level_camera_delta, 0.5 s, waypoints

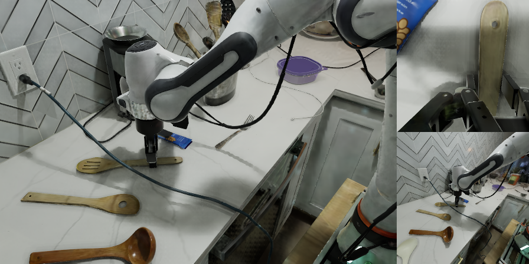R -127 602 647, -1 100 -1, 11 -1 -99, 37. Camera 614, 1 61 79, 100 -1 0

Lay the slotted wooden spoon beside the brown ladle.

R499506498502499498464
